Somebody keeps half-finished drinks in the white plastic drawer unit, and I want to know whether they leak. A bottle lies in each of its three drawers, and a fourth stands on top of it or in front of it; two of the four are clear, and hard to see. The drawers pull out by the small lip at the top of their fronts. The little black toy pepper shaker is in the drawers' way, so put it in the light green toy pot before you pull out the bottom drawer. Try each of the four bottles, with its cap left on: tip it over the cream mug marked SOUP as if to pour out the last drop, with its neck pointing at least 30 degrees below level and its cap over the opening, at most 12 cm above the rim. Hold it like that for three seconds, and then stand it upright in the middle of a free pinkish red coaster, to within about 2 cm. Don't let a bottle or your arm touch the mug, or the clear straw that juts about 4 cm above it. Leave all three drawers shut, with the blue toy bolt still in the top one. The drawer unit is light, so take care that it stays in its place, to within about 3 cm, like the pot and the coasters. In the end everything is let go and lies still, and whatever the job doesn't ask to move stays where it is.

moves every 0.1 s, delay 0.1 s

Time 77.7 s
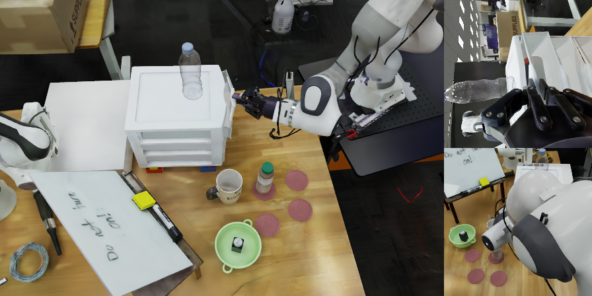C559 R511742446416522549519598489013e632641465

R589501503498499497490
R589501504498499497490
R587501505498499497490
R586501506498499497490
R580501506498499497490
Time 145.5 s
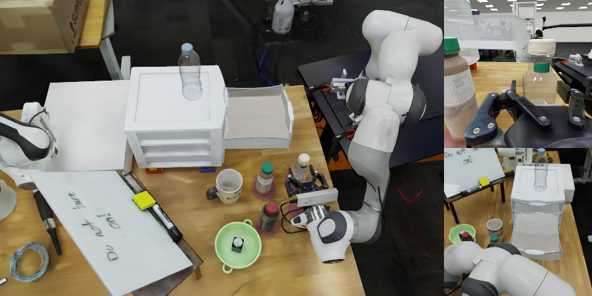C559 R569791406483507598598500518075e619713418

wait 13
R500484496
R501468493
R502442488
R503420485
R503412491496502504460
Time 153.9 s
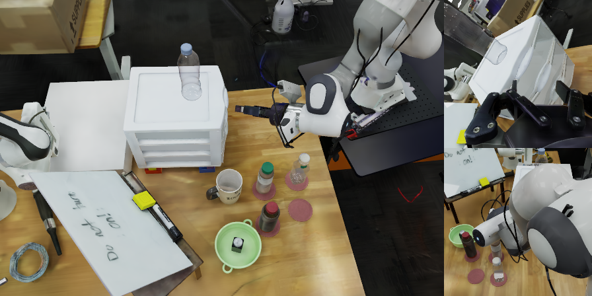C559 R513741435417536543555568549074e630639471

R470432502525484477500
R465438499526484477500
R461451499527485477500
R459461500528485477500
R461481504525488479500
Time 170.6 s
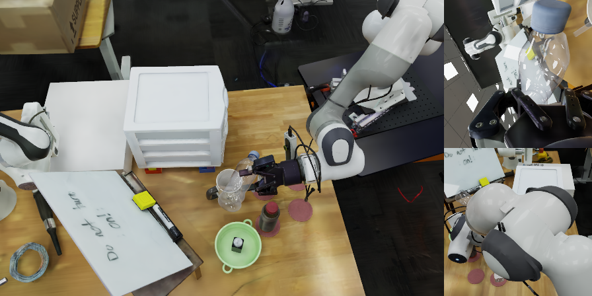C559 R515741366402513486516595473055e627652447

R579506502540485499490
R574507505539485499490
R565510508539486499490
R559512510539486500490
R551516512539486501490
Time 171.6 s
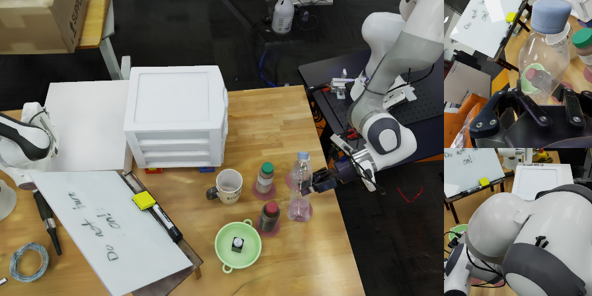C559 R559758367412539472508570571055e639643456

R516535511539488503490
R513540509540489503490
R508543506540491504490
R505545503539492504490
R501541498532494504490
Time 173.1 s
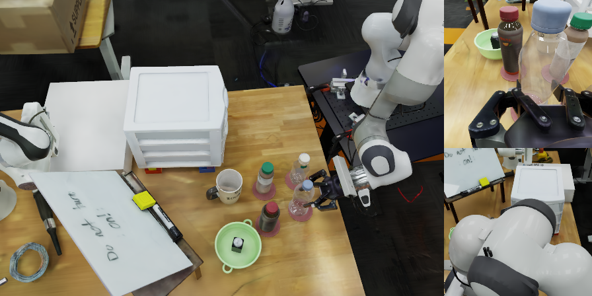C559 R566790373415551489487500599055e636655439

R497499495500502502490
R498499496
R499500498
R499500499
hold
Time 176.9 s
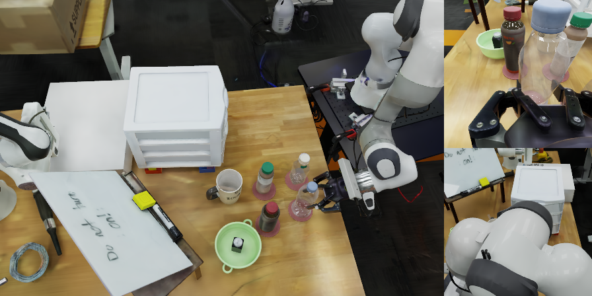C559 R569789372414550490489500599055e637656439

hold
hold
hold
hold
hold
R500500500500500500528
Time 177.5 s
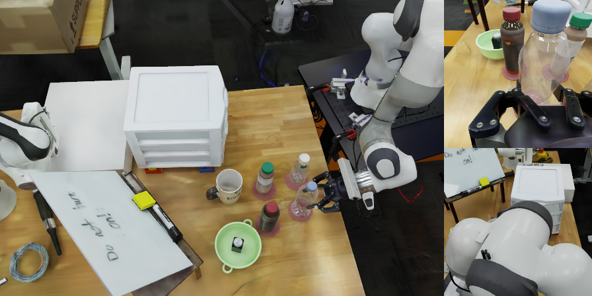C559 R569789372414550491489500599055e637656439

R500500500500500500528
R500500500500500500528
R500500500500500500521
R500500500500500500512
hold
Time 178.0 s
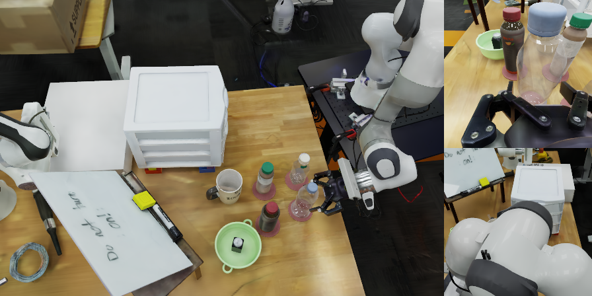C559 R569789372414550491489500599082e637656439

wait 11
R507497501
R513493502
R525486504
R534479507
R537476512
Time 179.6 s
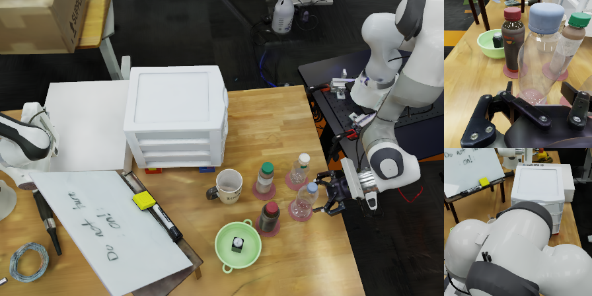C559 R572788372414550491489500599084e639655439

R536474517
R523480516
R512486513
R504492509
R501495506
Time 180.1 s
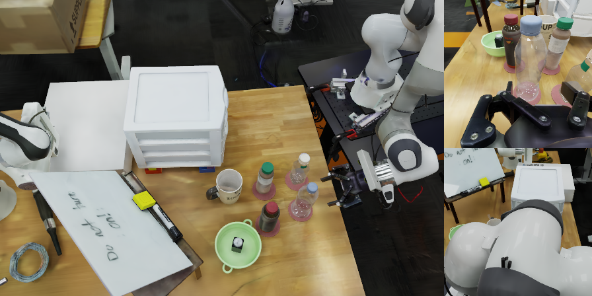C559 R582782375414549490489501599084e643649445

R500497503
R500498502
R500498501
hold
hold
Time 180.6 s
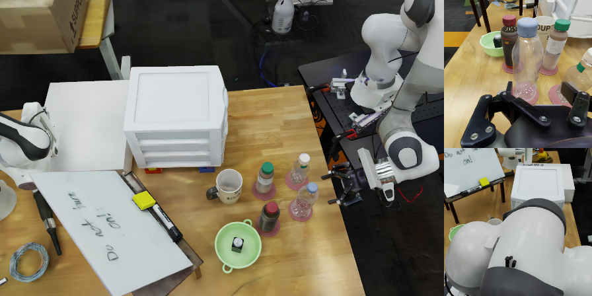C559 R583781376414549491489500599084e643648446

hold
hold
hold
hold
hold
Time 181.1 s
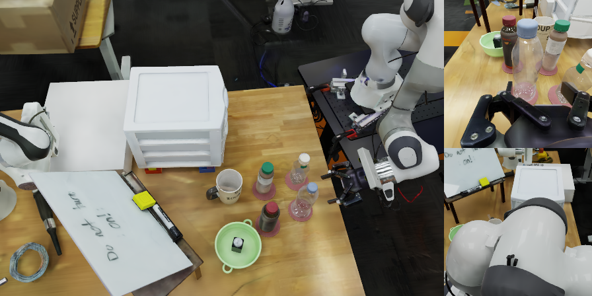C559 R582781376414550491489500599084e643648446

hold
hold
hold
hold
hold
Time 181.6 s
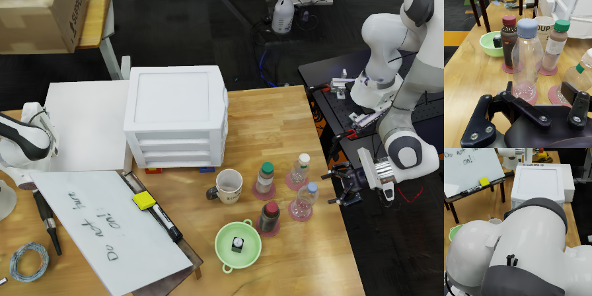C559 R582781376414550491489500599084e643648446

hold
hold
hold
hold
hold
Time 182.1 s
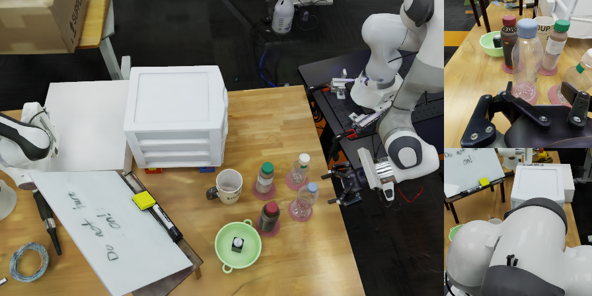C559 R582781376414550491489500599084e643648446

done
